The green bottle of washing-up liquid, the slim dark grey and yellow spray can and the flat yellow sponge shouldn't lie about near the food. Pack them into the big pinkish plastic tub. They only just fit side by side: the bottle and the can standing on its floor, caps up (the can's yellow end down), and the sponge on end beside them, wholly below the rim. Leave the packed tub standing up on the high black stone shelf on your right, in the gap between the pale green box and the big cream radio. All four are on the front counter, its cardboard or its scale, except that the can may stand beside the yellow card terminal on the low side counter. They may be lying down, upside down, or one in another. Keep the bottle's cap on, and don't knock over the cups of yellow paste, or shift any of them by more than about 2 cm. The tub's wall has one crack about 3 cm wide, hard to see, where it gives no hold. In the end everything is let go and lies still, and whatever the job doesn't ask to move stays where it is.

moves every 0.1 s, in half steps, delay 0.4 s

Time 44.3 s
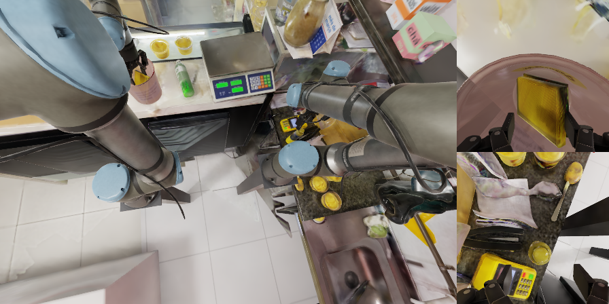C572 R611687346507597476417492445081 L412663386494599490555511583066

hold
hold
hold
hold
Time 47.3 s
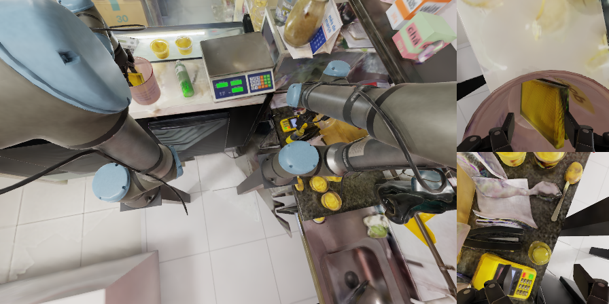C572 R611687346507597476417492445081 L407661383501600507512493599066

L501492506
L500496503
hold
hold
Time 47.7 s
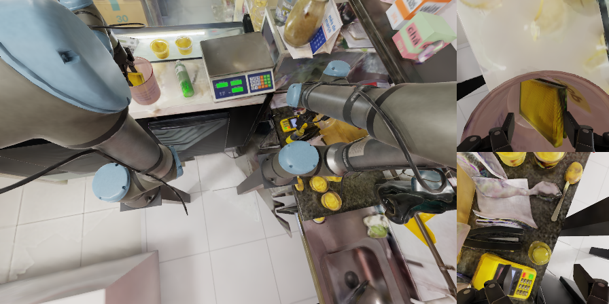C572 R611687346507597476417492445081 L407660384501600507512493599066

L512502511514500498500
L524504521528500496500
L526512522530500497500
L520516517521500498500
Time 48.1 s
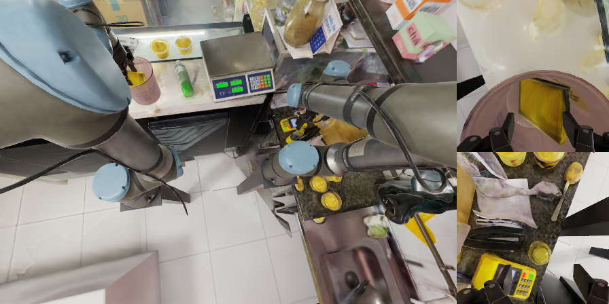C572 R611687346507597476417492445081 L407659385501600507512493599066

L509520512511500498500
L507520508
L500514503
L500508500
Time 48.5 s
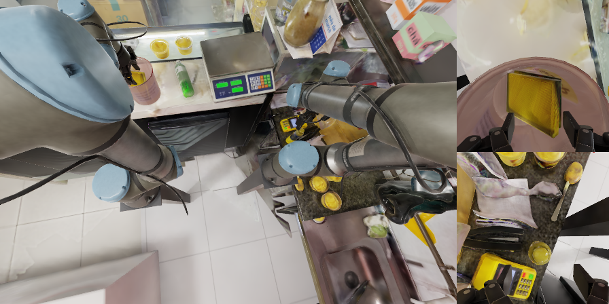C572 R611687346507597476417492445081 L411660388502598521512479597066

hold
hold
hold
L500512503
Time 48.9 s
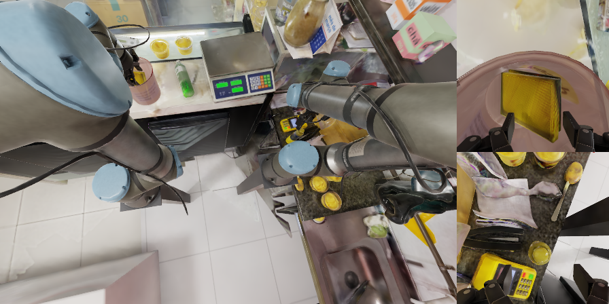C572 R611687346507597476417492445081 L412663389503597524511476596066

L501522506
L500524503496500502500
L501518498493502502500
L498504489483502502500
L499494482476504502500
L497482478472504504500
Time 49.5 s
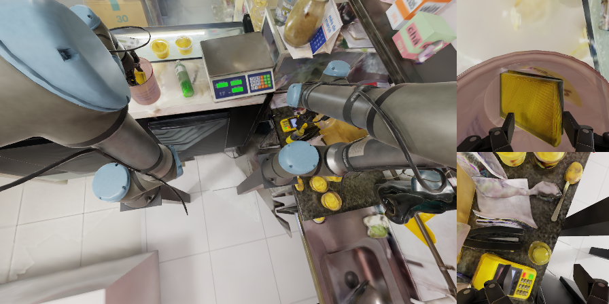C572 R611687346507597476417492445081 L412666389503597524511476596066

L497480478472502504500
L496480479472500504500
L497482480475500504500
L498486486480502503500
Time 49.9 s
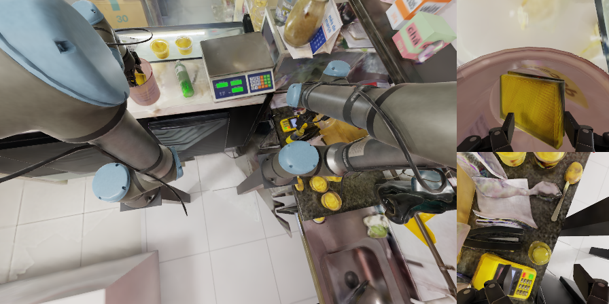C572 R611687346507597476417492445081 L412666387502599513513487598066

L500490490485500504500
L499494494490500503500
L501496496493500502500
hold
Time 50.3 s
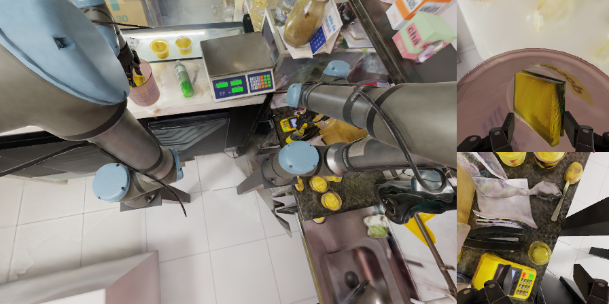C572 R611687346507597476417492445081 L411663383499600496514504599066

hold
hold
hold
L499500502501498498500
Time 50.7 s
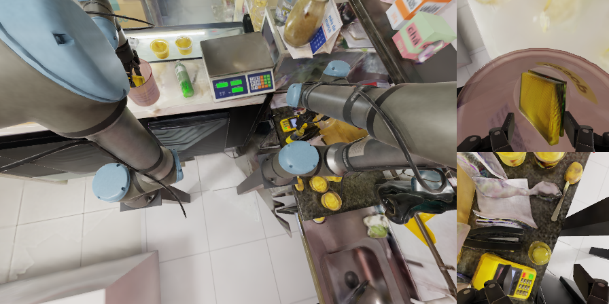C572 R611687346507597476417492445081 L411662382498599490514510598066

hold
L499500502506496499500
L499502502506496499500
L499504504514488498500
L497506508518484496500
L496506509524478498500
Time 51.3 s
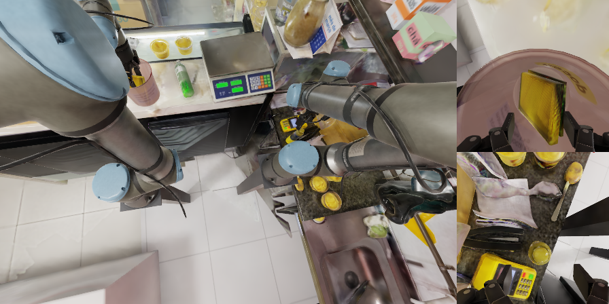C572 R611687346507597476417492445081 L411662382498599490514510599066

L495508514526478499500
L495508514527474500500
L494508515526474499500
L493500510517470500500
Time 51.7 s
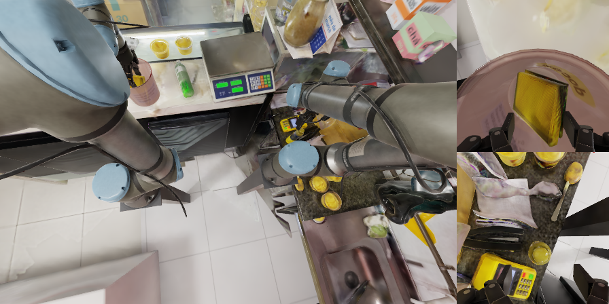C572 R611687346507597476417492445081 L411663383500600499506501600066

L492496504507468500500
L493492500502464501500
L494492498500464500500
L494490501502464501500
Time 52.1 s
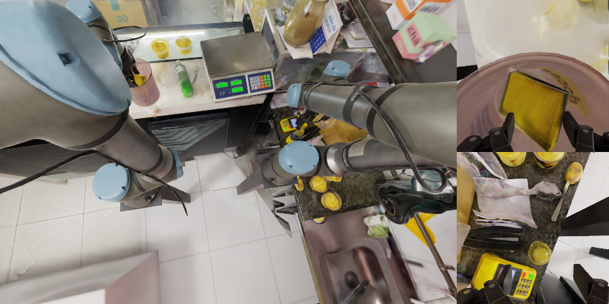C572 R611687346507597476417492445081 L410664386499599515490485598066

L494490501503464500500
L496492502502464501500
L496492502500466500500
L499494502500472500500
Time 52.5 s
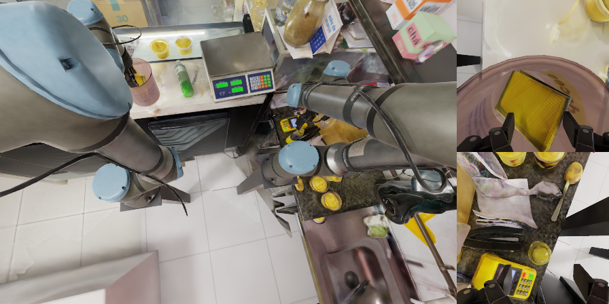C572 R611687346507597476417492445081 L408663386495599516468483593066

L499496502501478498500
L498490503500488500500
L495484506
L495488506506506505500
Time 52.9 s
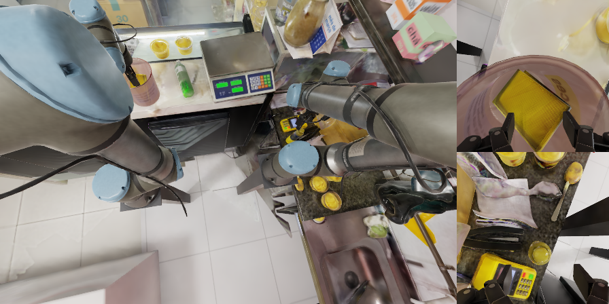C572 R611687346507597476417492445081 L408662386491599515449483584066

L495496506512512507500
L496500505514514508500
L498500503511512506500
L499500502508508503500
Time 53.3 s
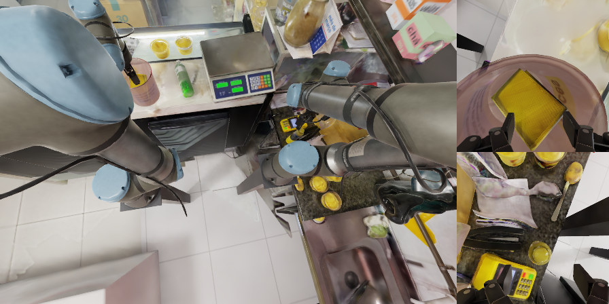C572 R611687346507597476417492445081 L407660387490598514443483580066

L499500502506506502500
L499500502503504502500
L500500500503504502500
hold
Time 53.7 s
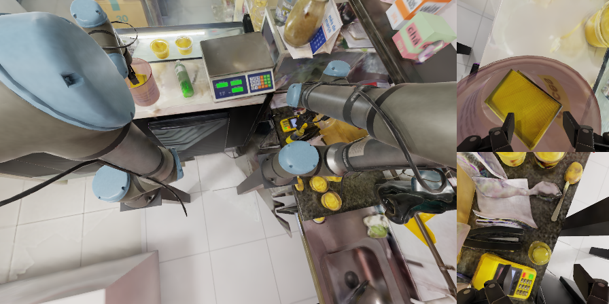C572 R611687346507597476417492445081 L407660388487597522450474583066

hold
hold
hold
L500468500500500500465
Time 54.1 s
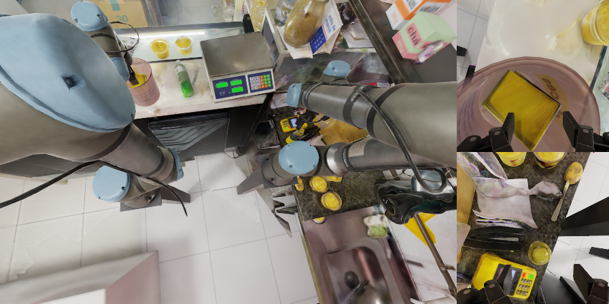C572 R611687346507597476417492445081 L406660388486596525453472584066

L500436500500500500465
L500402497502500497465
L500394493502500494480
L510392467508502473500
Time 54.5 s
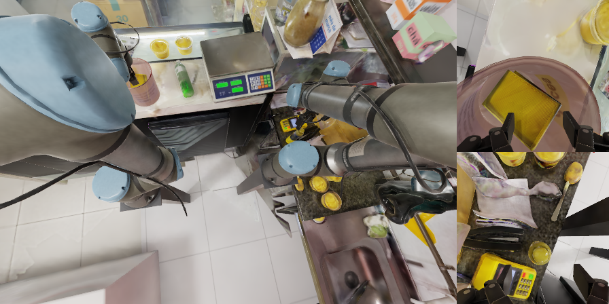C572 R611687346507597476417492445081 L407660388486596525453471584066

L518398446515504454500
L523436422519504434500
L526472415520504430500
L525518416519504432500
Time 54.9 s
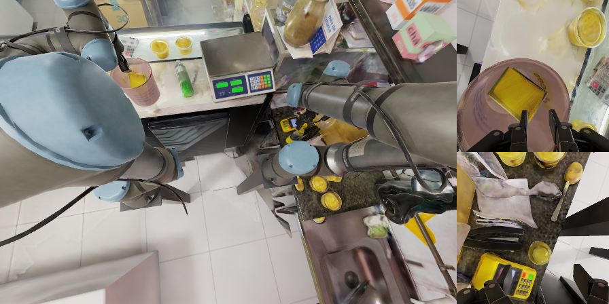C572 R611687346507597476417492445081 L407643386490596526452472583031

L525536424519502434500
L516550445513502452500
L512548461510502467500
L506530482505502486500
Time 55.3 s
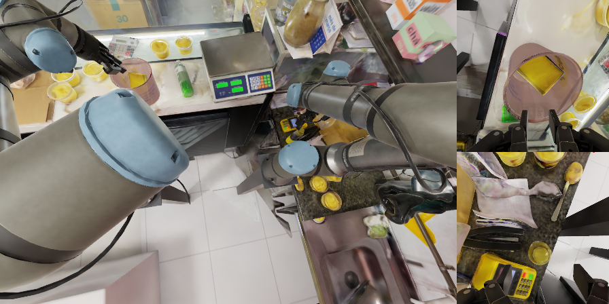C572 R611687346507597476417492445081 L411633373528589536446484582031

L503514492502500494500
hold
hold
hold
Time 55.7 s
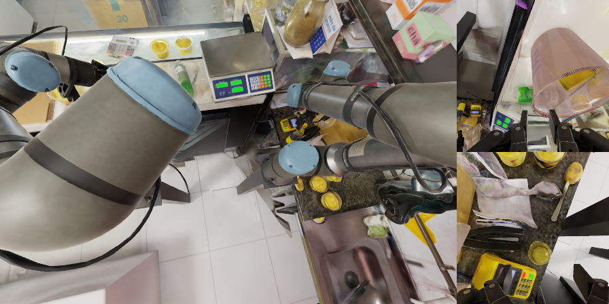C572 R611687346507597476417492445081 L414641363552574542444493582031

hold
L516522509
L533542520500500497500
L541552526
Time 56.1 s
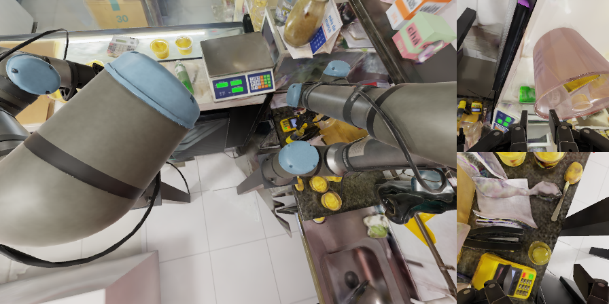C572 R611687346507597476417492445081 L415642362553573543443493582031

L535544524
L526534519
L521526516
L510512510
L505504504
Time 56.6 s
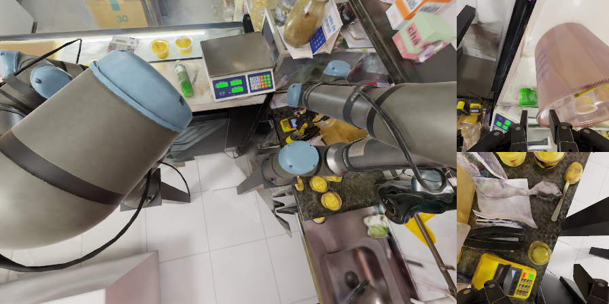C572 R611687346507597476417492445081 L420649366554573543443494582031

hold
hold
L499500502500500500469
L499500502500500500469
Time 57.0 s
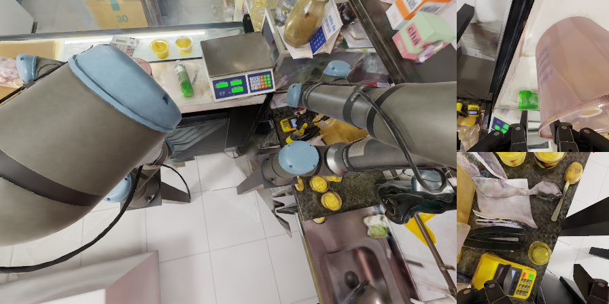C572 R611687346507597476417492445081 L423653368554573543443494582031

L499500502500500500470
L500498500500500500485
L500498500500500500493
L500498500500500500493
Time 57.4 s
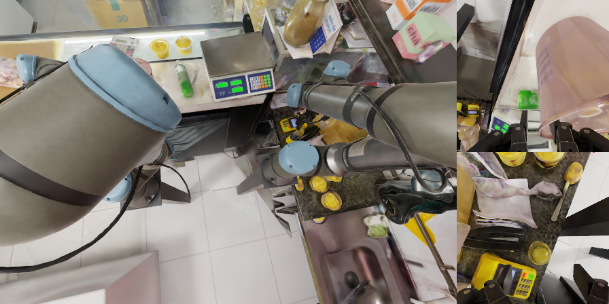C572 R611687346507597476417492445081 L423653368554573543443494582023

L500500500500500500493
hold
L502474507492496501493
L505448516482494501493
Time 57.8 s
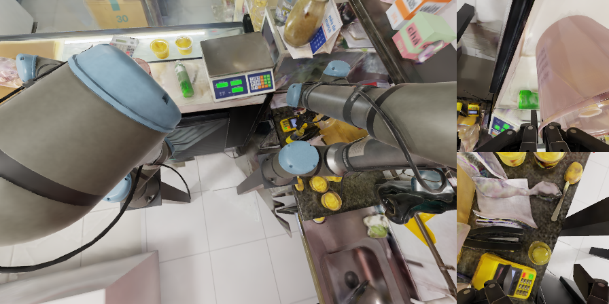C572 R611687346507597476417492445081 L423653368554573543443494582007

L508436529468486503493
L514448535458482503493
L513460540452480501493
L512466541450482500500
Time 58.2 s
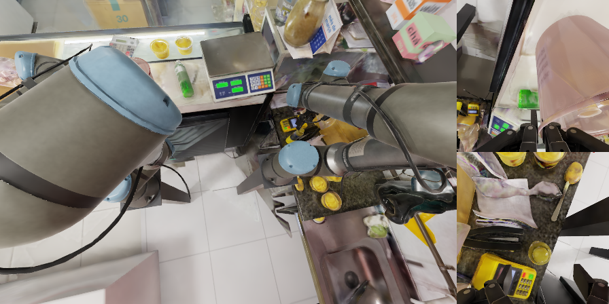C572 R611687346507597476417492445081 L423650369553574541442496582007

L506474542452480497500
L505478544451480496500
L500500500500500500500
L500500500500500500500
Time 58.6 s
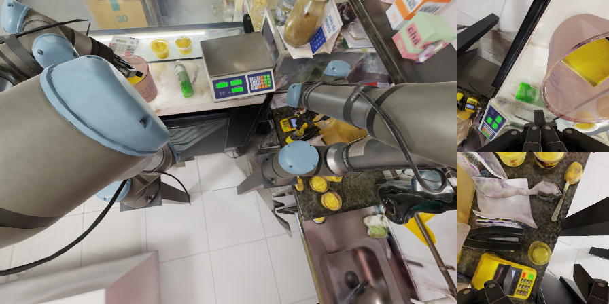C572 R611687346507597476417492445081 L425640376549584526434516573000

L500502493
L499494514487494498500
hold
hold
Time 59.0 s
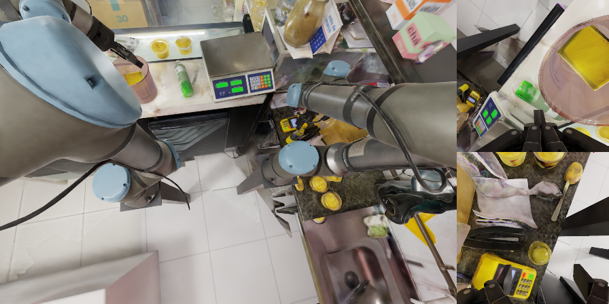C572 R611687346507597476417492445081 L426638380548586514429529564000

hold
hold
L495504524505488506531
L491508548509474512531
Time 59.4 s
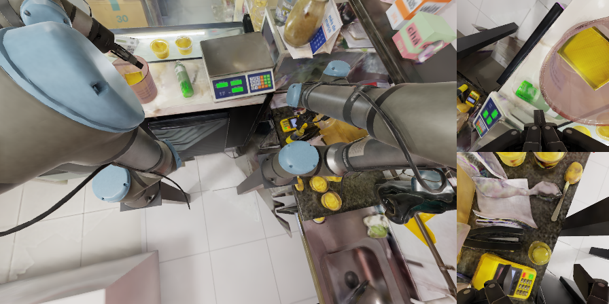C572 R611687346507597476417492445081 L426637381548587513429531563000

L490514563513458520531
L493514560515450524519
L497516528518444526506
L503514500518442526500
L508514459518448523500
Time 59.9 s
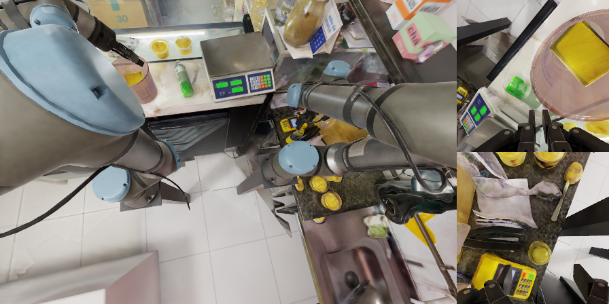C572 R611687346507597476417492445081 L425638386542588521421524556019

L513512442514454521500
L511508438511466516500
L510506450509474512500
L505504474505488506500
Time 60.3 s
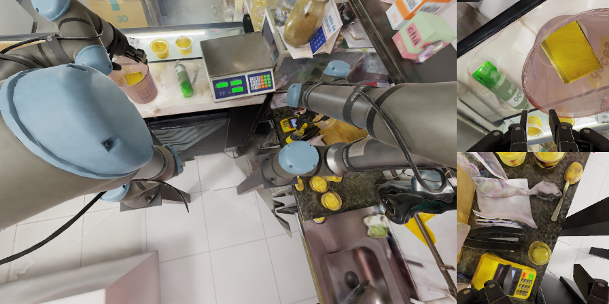C572 R611687346507597476417492445081 L424641391517590541404506527031

L503502490
hold
hold
hold
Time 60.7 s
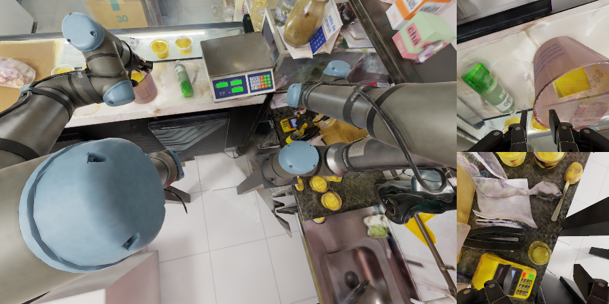C572 R611687346507597476417492445081 L426643381498587549400495506031

L503518512
L506538525
L507548528
L503542522
L501532516
L499528512
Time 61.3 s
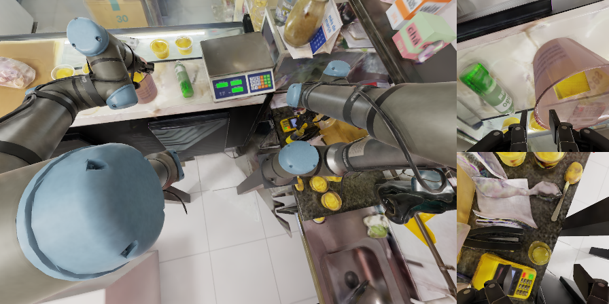C572 R611687346507597476417492445081 L426644382497587550400494505031

L499516504
L499508502
hold
hold
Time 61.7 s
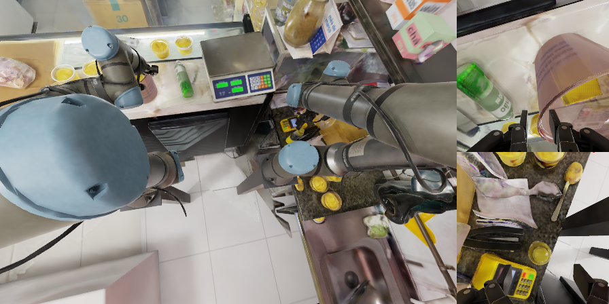C572 R611687346507597476417492445081 L427651386497587550400494505031

L500500500500500497469
L500500500500500497469
L500500500500500500469
L500498500502500501485
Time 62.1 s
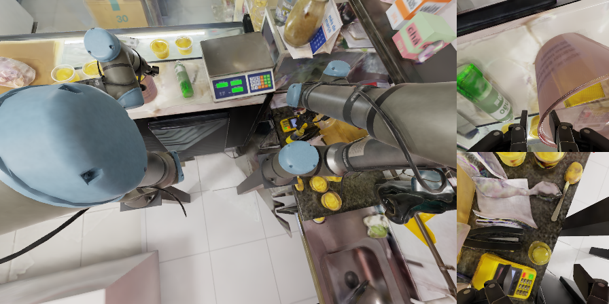C572 R611687346507597476417492445081 L427653386497587550400494505031

hold
hold
hold
hold
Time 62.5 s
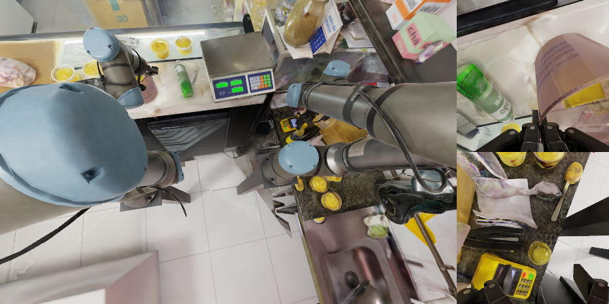C572 R611687346507597476417492445081 L427653386498587550400495505003

L498476506490496497497
L496452515479492494497
L496442529464488488497
L495456534456486485497
L492472537452484481497
